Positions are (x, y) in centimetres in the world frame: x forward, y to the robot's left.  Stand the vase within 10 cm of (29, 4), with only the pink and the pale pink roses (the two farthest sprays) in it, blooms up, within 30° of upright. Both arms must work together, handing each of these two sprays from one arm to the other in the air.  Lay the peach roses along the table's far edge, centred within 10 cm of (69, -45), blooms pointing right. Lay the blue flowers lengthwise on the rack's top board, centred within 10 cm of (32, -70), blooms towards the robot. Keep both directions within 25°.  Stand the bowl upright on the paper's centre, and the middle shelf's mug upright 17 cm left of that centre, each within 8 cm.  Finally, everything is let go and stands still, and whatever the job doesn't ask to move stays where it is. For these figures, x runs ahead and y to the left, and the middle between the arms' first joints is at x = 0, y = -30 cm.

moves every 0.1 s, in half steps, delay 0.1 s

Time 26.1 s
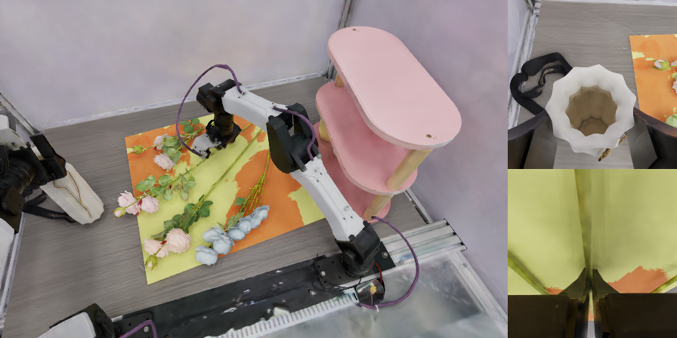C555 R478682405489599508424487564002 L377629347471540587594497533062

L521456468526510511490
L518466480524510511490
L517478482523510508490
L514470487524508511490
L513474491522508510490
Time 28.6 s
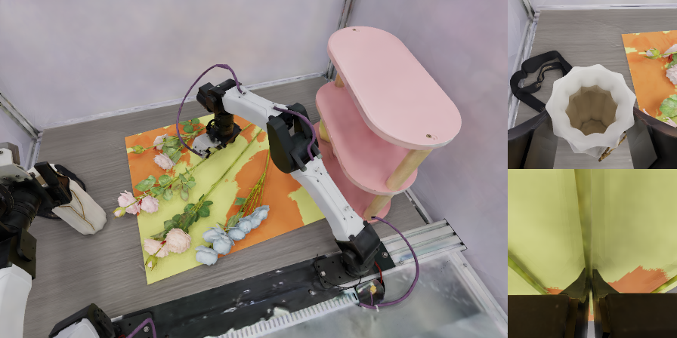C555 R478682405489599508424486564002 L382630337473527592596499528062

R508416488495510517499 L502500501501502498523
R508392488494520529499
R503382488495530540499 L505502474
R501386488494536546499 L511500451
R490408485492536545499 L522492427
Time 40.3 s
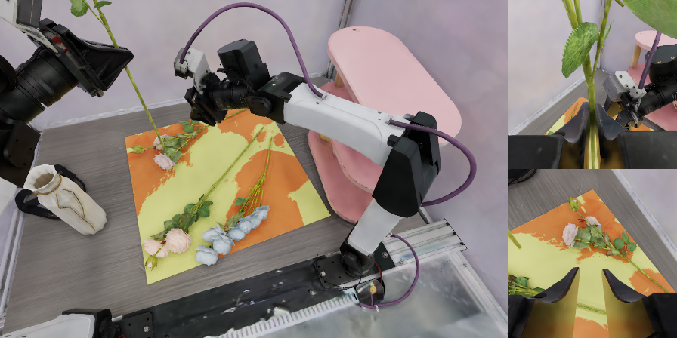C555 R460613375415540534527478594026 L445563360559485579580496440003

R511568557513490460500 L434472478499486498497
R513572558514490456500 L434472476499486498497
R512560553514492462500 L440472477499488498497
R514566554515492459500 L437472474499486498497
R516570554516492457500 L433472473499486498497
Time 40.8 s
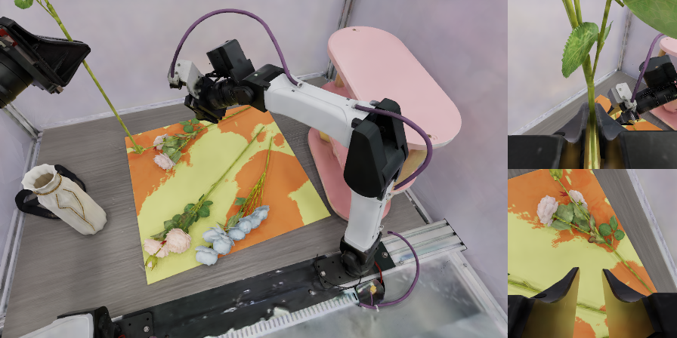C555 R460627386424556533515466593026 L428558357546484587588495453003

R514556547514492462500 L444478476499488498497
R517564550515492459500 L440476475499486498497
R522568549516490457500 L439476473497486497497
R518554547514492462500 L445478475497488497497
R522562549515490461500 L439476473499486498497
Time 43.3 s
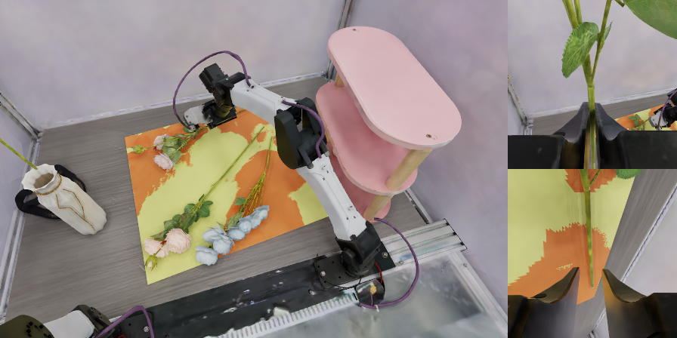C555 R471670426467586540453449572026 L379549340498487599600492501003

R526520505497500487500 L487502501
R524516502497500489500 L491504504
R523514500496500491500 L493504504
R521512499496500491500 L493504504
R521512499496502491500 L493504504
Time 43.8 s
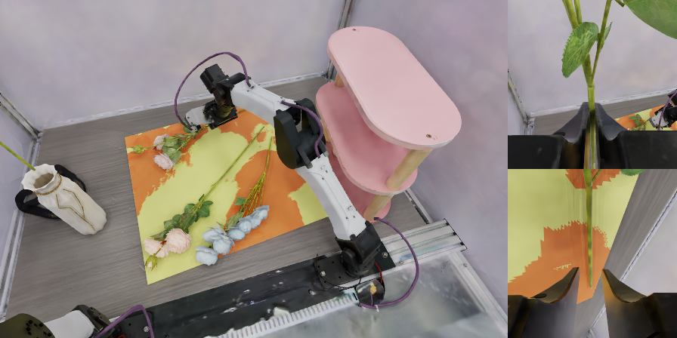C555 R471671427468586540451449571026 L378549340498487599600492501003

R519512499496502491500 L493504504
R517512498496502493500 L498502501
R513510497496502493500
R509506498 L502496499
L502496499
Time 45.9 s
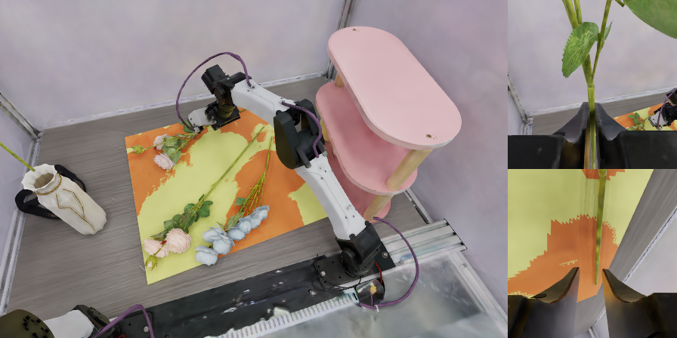C555 R473674428472588539449452572026 L377551340499488599600491500003

R475552537509492507500 L505560497
R479540532507494506500 L504564499
R480526528504496507500 L504566499502500507497
R488516520502498507500 L504570499504500507497
R495516509 L504574499504500507497
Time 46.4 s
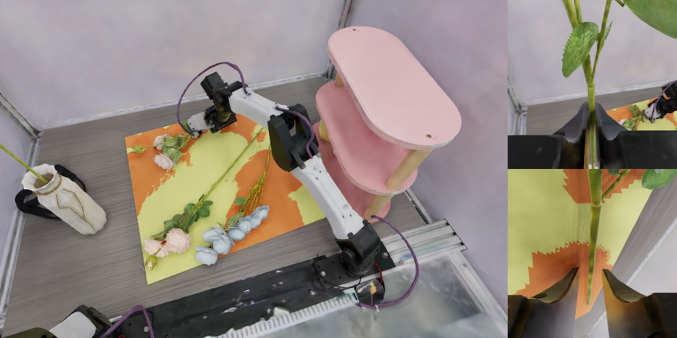C555 R470680432469585542448448568026 L378563340498491600599488501003

R501518502 L504582499504500507497
R502518501 L504582499504500507497
R502518501 L502564501504500507497
R502518501 L502564501504500507497
R502518499 L502568501504500507497
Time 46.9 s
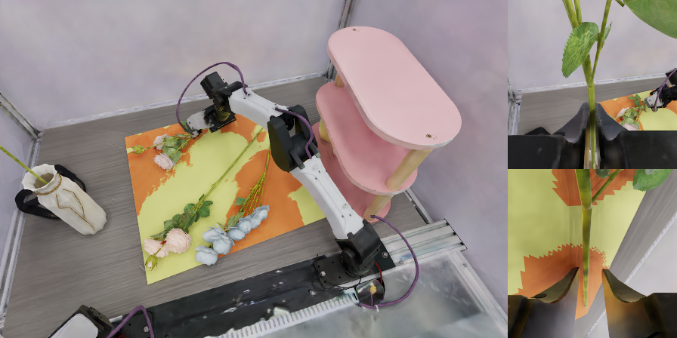C555 R469680433468585543449447567026 L379580339498492600599487501003

R503518497 L504570501503500505497
R504518495 L504576501
R504518493 L504576501505500505497
R504518493 L504572499505500505497
R504516493 L504566499503500505497
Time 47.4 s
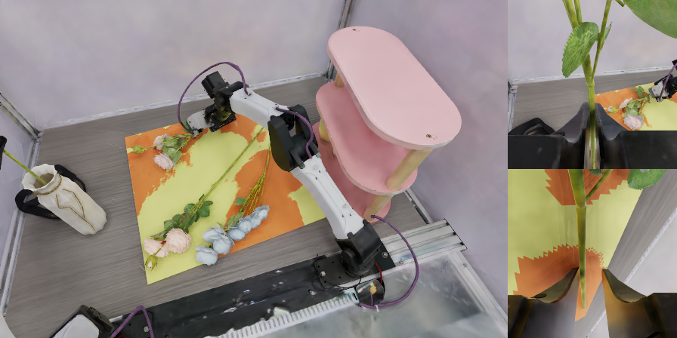C555 R469680434466584543449446567026 L380595338498493600599485501003

R505516491 L504554499505500505497
R505516491 L506548500505500505497
R505516491 L507546498505500505497
R505514491 L507538498505500505497
R505514491 L509532498505500505497
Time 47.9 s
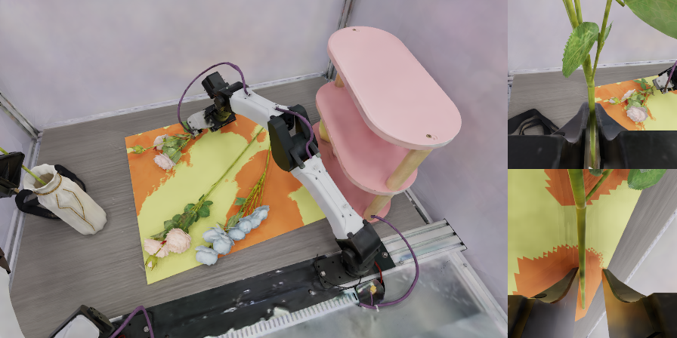C555 R469680434466584543449446567026 L380606338498493600599485501003

R505514491 L506524500505500505497
R505514491 L506522500
R505514491 L506522500
R507514491 L506526500
R507514491 L508528500
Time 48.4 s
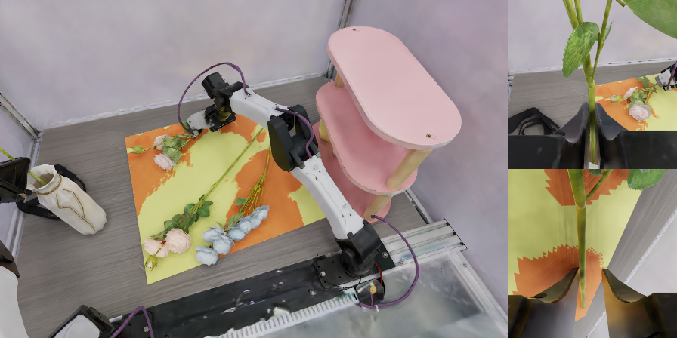C555 R469680434466584543449445567026 L380610338498492600599487501003

R507514491 L508526500
R507514491495500496500 L506520500
R507514491495500496500 L504514499
R507514491495500496500 L504510499
R507514491495500496500 L506512500
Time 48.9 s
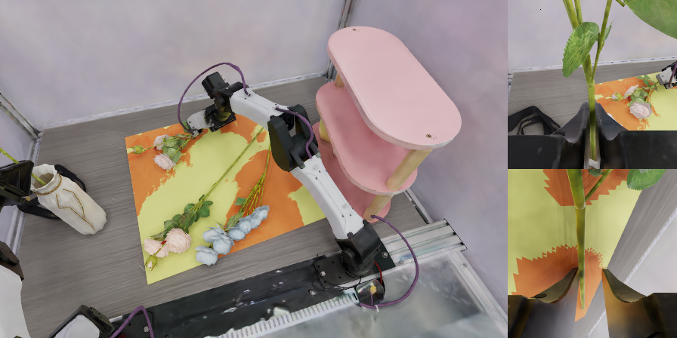C555 R469680434466584543449445566026 L381611338498491600599487501003

R507514491495500496500 L506514500
R507514491495500496500 L504512501
R507514491495500496500 L502504501
R507514491495500496500
R507514491495500496500
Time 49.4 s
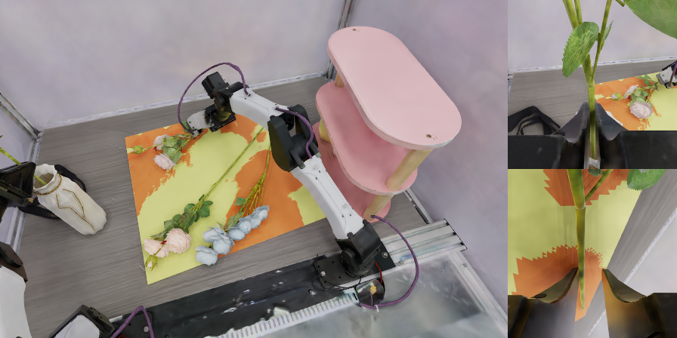C555 R469680434466584543449445566026 L381612338498491600599488501003

R507514491495500496500 L498504499
R507514491495500496500
R507514491495500496500
R507514491495500496500
R507514491495500496500
R507514491495500496500
R507514491495500496500
R507514491495500496500
R507514491495500496500
R507514491495500496500
R507514491495502496500
R507514489495502496500
R507514491495502496500
R507514491495502496500
R507514491495502496500
R507514491495502496500
R507512491495502496475 L500504500498500499540
R507510491495502496475 L500504500498500499540
R507508491495502496485 L502502501498500499540
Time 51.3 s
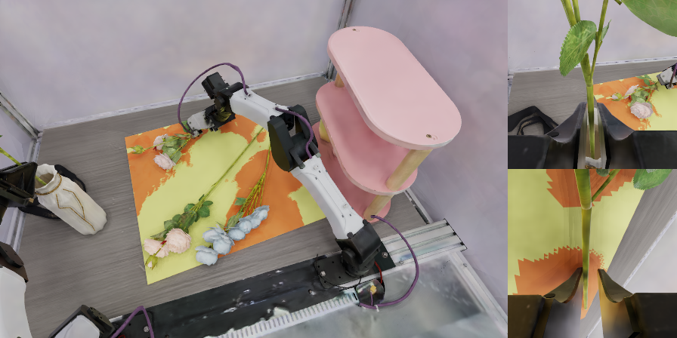C555 R469681434466584543449446567010 L381613337498491600599488501025

R504500493 L500498500500500500510
R506500493 L502494478500500500506
R506502493 L502490455
R509476484496500499498 L510484432499504502500
R511450474 L521476423501508502500
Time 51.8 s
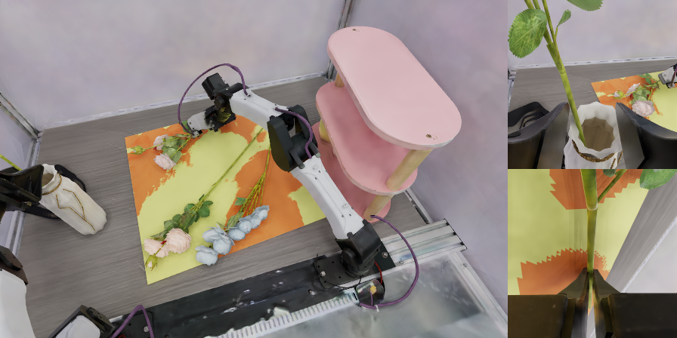C555 R469681434466584542449446567003 L380613334495491599599488504049

R499422450491508512498 L557462466501524498500
R483392425487514523498 L591452510501538496500
R469368411484520537498 L614440546500548494500
R465370432492516537498 L581442537501536496500
R447350436496518546498 L572430534502530499500
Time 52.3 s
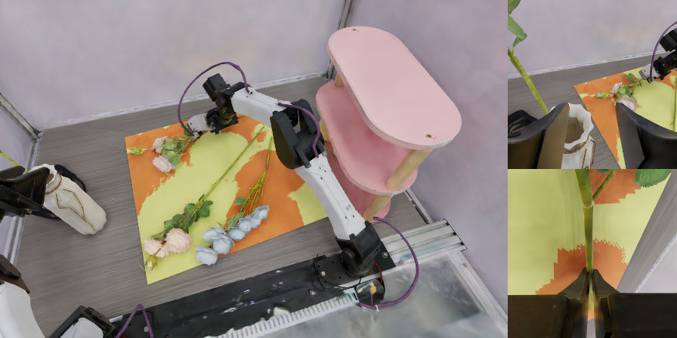C555 R471679425466587536455452575003 L393605331512489599599491487049

R454362463504514538498 L536452518502514499500
R453348460504518547498 L561438527502522499500
R458356478510514540498 L541450515504512499500
R454340465508516548498 L558432524506518502500
R456348480511512542498 L537446516506510502500
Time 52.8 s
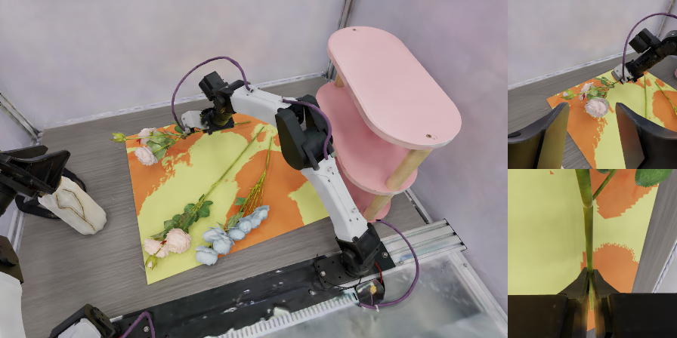C555 R468673415459586531469454583003 L404598336528489595595490471049

R460362487513508537498 L520456512504504501500
R454348477511512542498 L538448514506508502500
R455338459507516552498 L566432522507518504500
R459344462508514548498 L563432519509518505500
R458348478514508541498 L533444509511508507500
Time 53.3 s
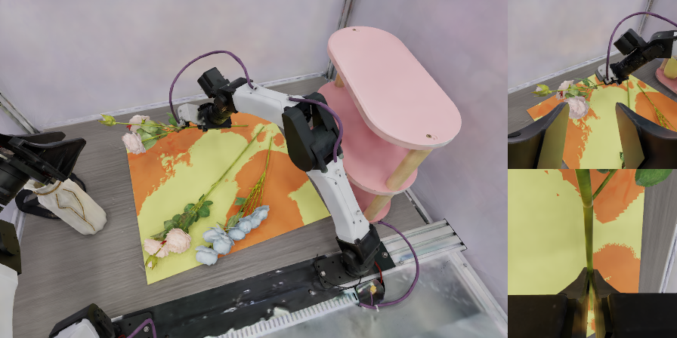C555 R465664407451582530483457588003 L418591341543488589589490456049

R460362502520506534498 L495470503505494504500
R465370490515508535498 L517460507507502504500
R466362474509512542498 L544444512509510505500
R468362475510510540498 L543442510509510505500
R467360485515506537498 L524452504509504505500
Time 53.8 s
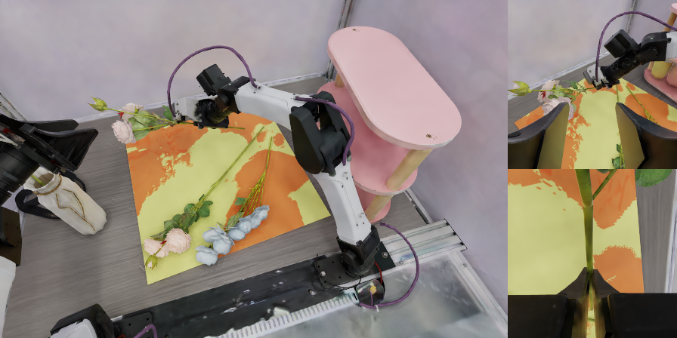C555 R463660404446578532491457590003 L422589343546488588587490452049

R462352486516506540498 L522452504509504505500
R466352474513510545498 L541442511509508505500
R464344457507512550498 L564428516511516505500
R466348466511510544498 L551438510511512505500
R465354482516506540498 L520456503510502503500
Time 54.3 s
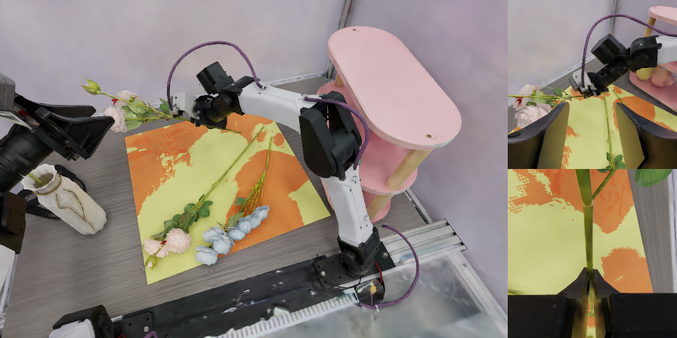C555 R461653399440573532501460592003 L432583345555487583582491444049

R467358483514508541498 L520458503510502503500
R472358467509510544498 L542444507510508503500
R470346450507512552498 L567432512512516503500
R470346459510510548498 L552438508512512503500
R471350478515506544498 L522454504512502503500
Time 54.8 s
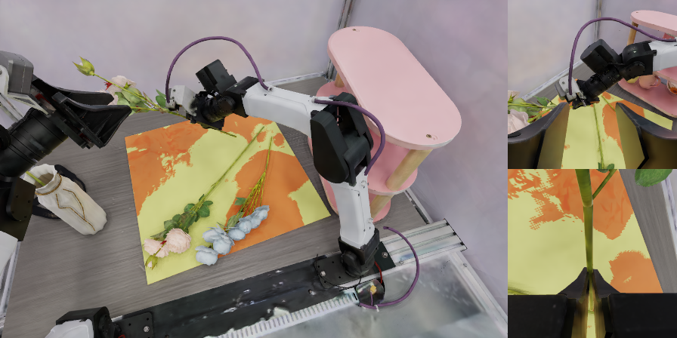C555 R458645392433566534512465593003 L443578347564487576576493435049

R471356484516506542498 L514458502510500503500
R477358469510510546498 L524452502510504503500
R477346446506512554498 L536444504512508503500
R478346452509510550498 L529452502510506503500
R476348473515506544498 L511460499510500501500
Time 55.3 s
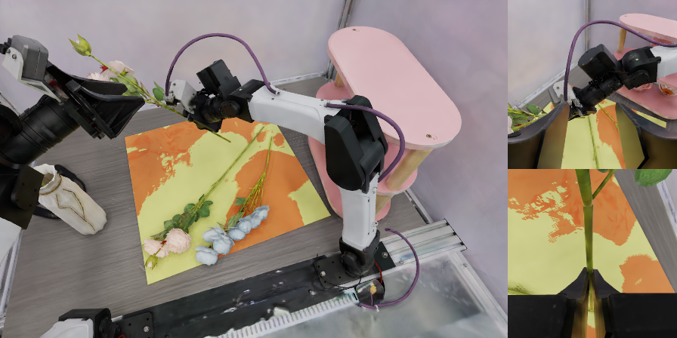C555 R457639387428560535520470593003 L447575349566487574574494433049

R479356484516508542498 L505464497510498501500
R484362469511510544498 L503462497510498501500
R486350446508512554498 L503464497510498501500
R486348453511510551498 L499464496510498501500
R487350472516508546498 L499464496510498501500
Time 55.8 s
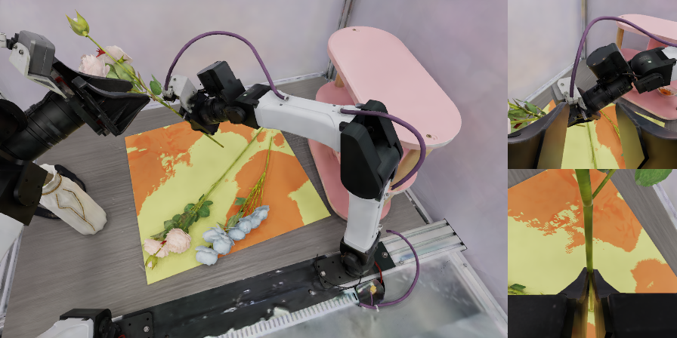C555 R455633380423553536527476593003 L449575349567487573573494432049

R487354486517510544498 L497464495510498501500
R492360469512510547498 L497464495510498501500
R496354445509512552498 L500468494508500500500
R497354451510510548498 L499482496
R496354470515508545498 L501494498
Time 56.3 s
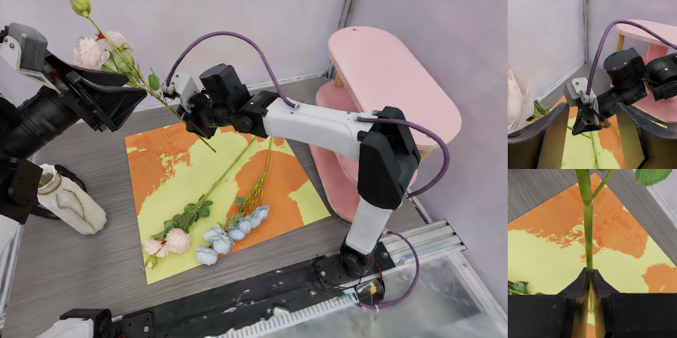C555 R454625371417543537533483593003 L449570349567484573574497432049

R497358482515510545498
R501368473510512546498
R505370460508512548498
R504358454509510550498
R503360468515508545498
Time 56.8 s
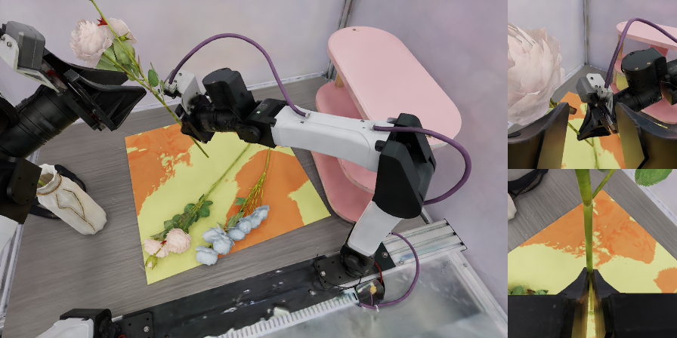C555 R453620366415535538537489592003 L449570349567484573574497432049

R504362476515510545498
R505374483514510541498
R508384479510510538498
R508382479510508538498
R510380480512508539498
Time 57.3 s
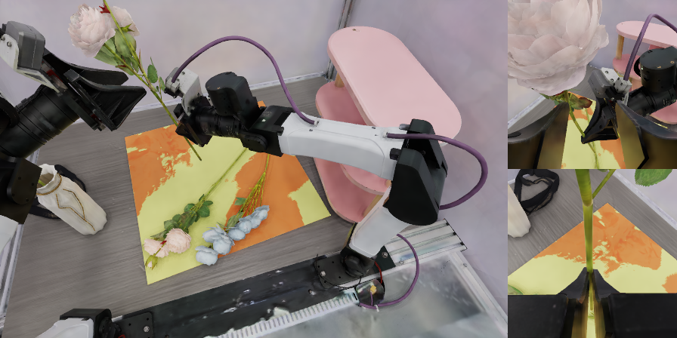C555 R452615362412528540539493592003 L449570349567484573574497432049

R510378480512508539498
R510380480512508539498
R510382480513508537498
R512388487513508535498
R513392491512506532498
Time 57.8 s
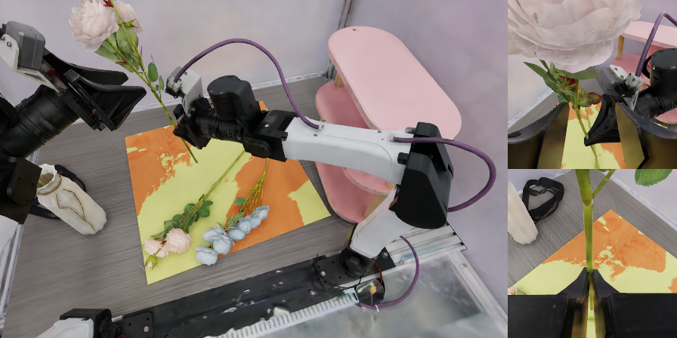C555 R452612359412523540541496591003 L449570349567484573574497432049

R512394495512506530498
R512396495512506530498
R512396495513506528498
R512396495513506528498
R512402495513504527498
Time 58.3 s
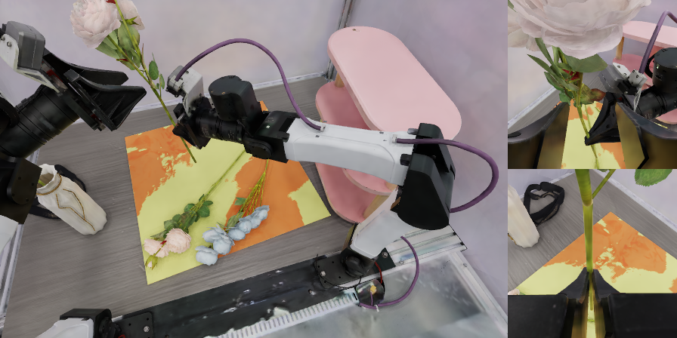C555 R452610359411521542542497591003 L449570349567484573574497432049

R507420496511504522498
R502450501506502514498
R496480501502502507498
R495498503
R495504503
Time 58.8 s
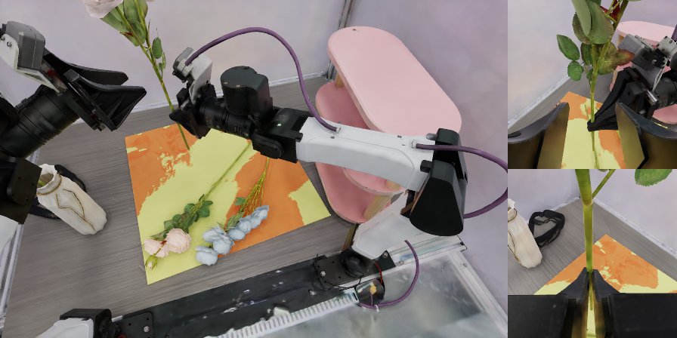C555 R454598358411508544544497590003 L449570349567484573574497432049

R496506501
R496506501
R496510501
R498512501
R496514501
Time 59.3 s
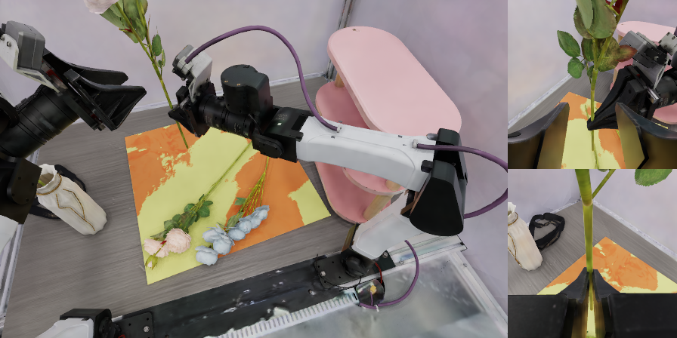C555 R454596358411507544544497590003 L449570349567484573574497432049

R498514501
R498512501
R500508500
R500504500
hold
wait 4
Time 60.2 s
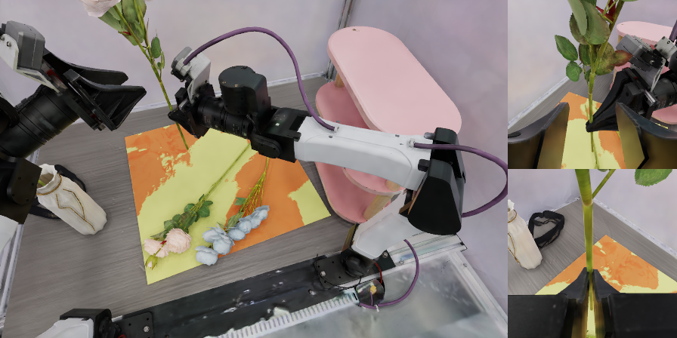C555 R453598358411508544544497590003 L449570349567484573574497432049

hold
hold
hold
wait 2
L512506516500500500490
L525510532502500501490
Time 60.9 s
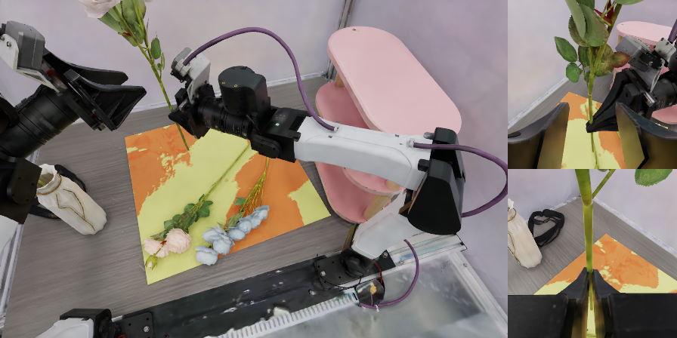C555 R453598358411508544544497590003 L449570349567484573573497432047

L535514545502500501493
L530512550
L516500540504492501500
L508486531506490502500
L508474525510492503500
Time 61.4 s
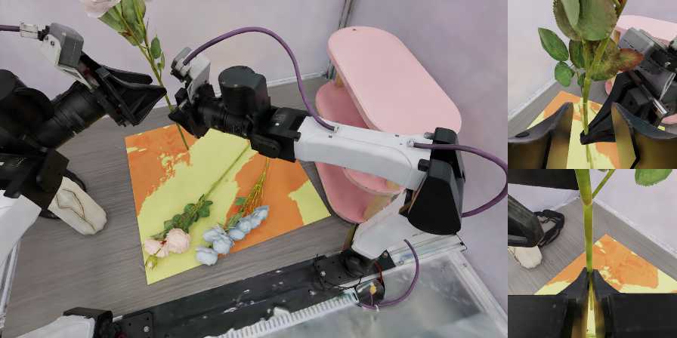C555 R453598358411508544544497590003 L456576355569487571571495430040

L508470523510492501500
L505468518510494501500
L502468515510494501500
L502466515512494501500
L506464516512494501500
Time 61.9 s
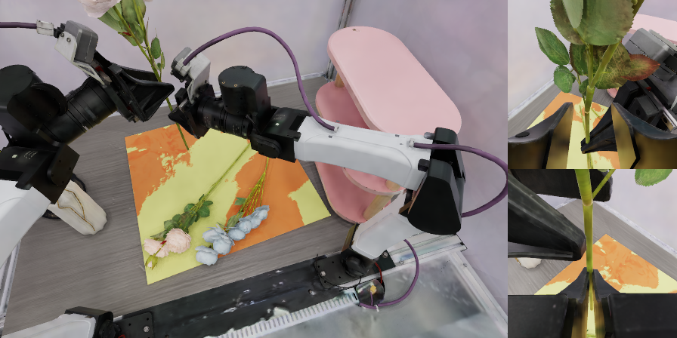C555 R453598358411508544544497590003 L458577358568488572572494431040

L508466517512494501500
L504468516510494501500
L497466510510494501500
L494466507510494501500
L493464502512494501500
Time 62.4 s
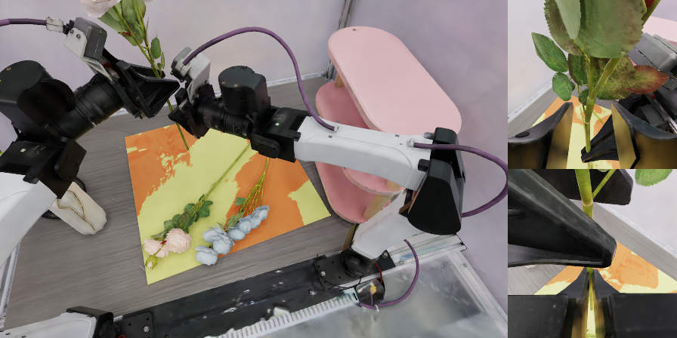C555 R453598358411508544544497590003 L460577360568488572572495431040

L495466503510496501500
L495468503510496501500
L495472503508496500500
L498486501506498500500
L499496502
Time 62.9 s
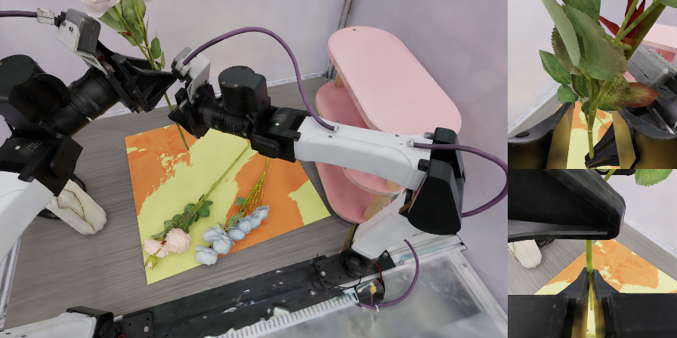C555 R453598358411508544544497590003 L460573361567485573573498432040

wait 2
L500504500
L500504500
L500504500
L500506500
L500506500
L500506500
L500506500
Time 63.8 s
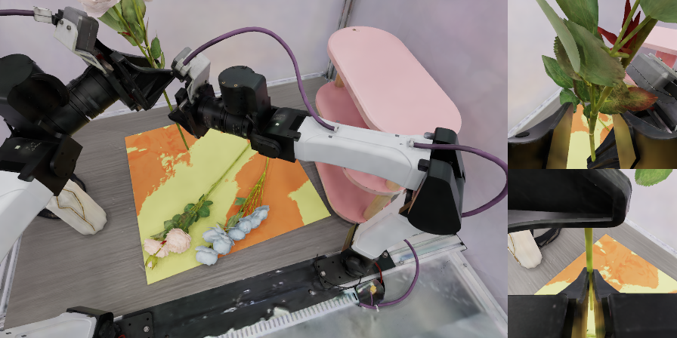C555 R453598358411508544544497590003 L460572361567483573574499432040

L500506500
L502506501
L502506499
L502506501
L500506500
L500506500
L502506501
L502506501
L502506501498500499460
L500504500498500499460
L500502500498500499474
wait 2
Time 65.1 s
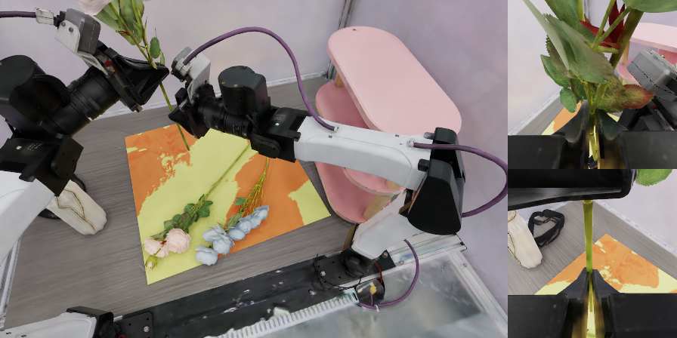C555 R453598358411509545545498589003 L459572361566484573574500433003

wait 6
R500500500502500499527
R500500500502500499527
R500500500500500500522
L500496500505500505498
L498494499509498507498
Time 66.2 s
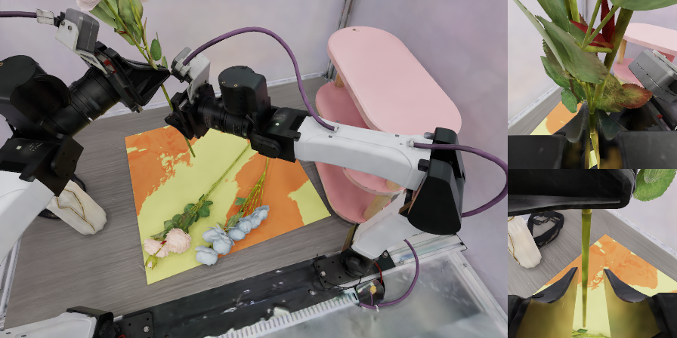C555 R453598358411508544544496590028 L460573361566485573573494432002

L498492501509498507498
L498490501509498507498
R525500486 L498492501509498505498
R548498476 L498492499507498504498
R565510474488506497500 L498492499
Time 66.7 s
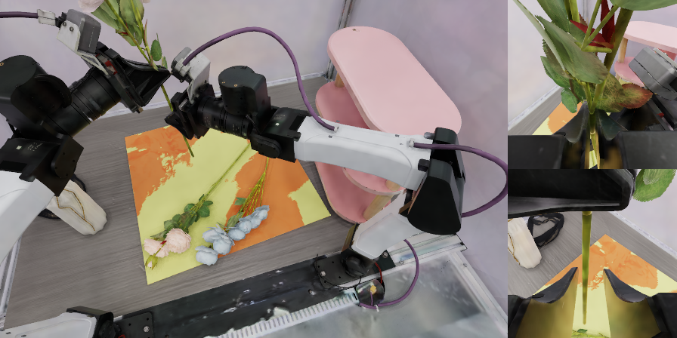C555 R454598358411508544544496590028 L459574361566485573574496432002

R573524474479512492500 L500492500
R555550490466518489500 L488488497504496501498
R533584507453526481500 L479484494502492501498
R519608520447530475500 L461480491504486501498
R515610523445534475500 L450474486501480502498
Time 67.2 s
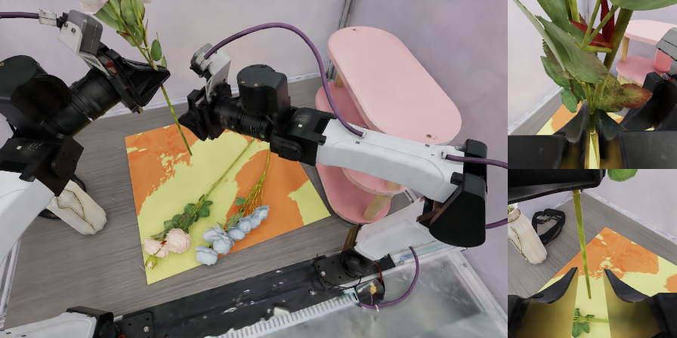C555 R462597355414513549550506586028 L459574361567486573574499433002

R514600525444536476500 L428466482503472503498
R517590521446538479500 L418462480503468503498
R519586520447538481500 L414464481503466505498
R521588516447538481500 L414468481503466505498
R523592515447540481500 L415474483500466506498
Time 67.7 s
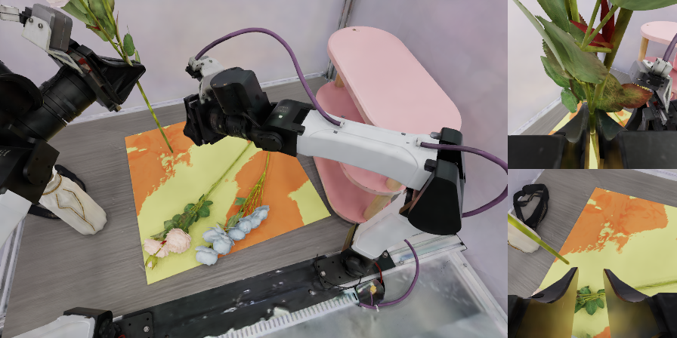C555 R462611360426537556566523571028 L448569359556485581582503443002

R523592513448540479500 L415480483498466506498
R527592514450542480500 L416480481498466506498
R529590514450542480500 L417480479499466504498
R532590513450544478500 L418478475499466504498
R532588511450544478500 L420476476499466504498
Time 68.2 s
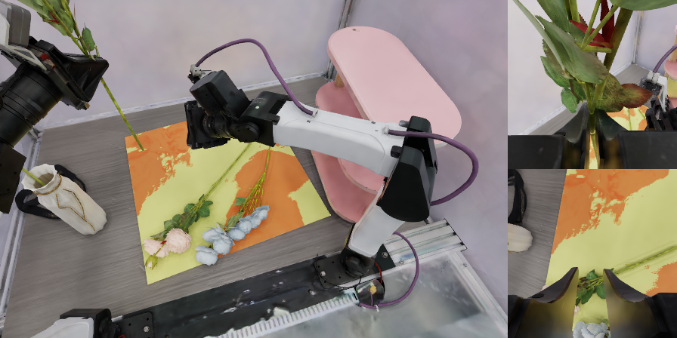C555 R461624363441558556580535549028 L434565356541486590591507459002

R533588507452544479500 L420476474498464506498
R537590502452544477500 L420478474498464506498
R539590500452544477500 L420482474498464506498
R537586500452544477500 L421484472499466504498
R538586498452544477500 L421484472499466504498
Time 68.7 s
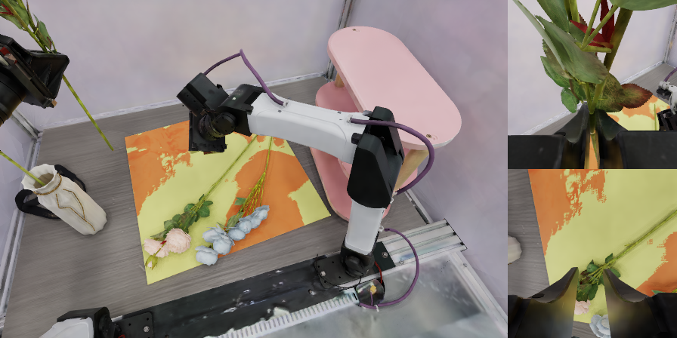C555 R462637365458576549591537520028 L421561353525487596597512477002

R539584494451544476500 L423484471499466504498
R538584490451544476500 L425484469498466506498
R539582486449544476500 L425486469498466506498
R540582482449544476500 L425490469498466506498
R541580480449542474500 L427494470499466504498
